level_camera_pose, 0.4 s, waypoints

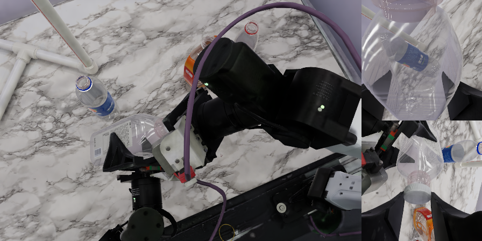R -6 512 113, -72 67 -15, -55 -42 72, 39. L -103 618 107, -10 6 99, 69 72 3, 77. Camera 777, 0 97 24, 100 0 0
R498628278428567485445458572039 L474655277490506599569572503077

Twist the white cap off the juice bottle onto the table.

R501626279428568486444454569000 L473655276488506599569573504036
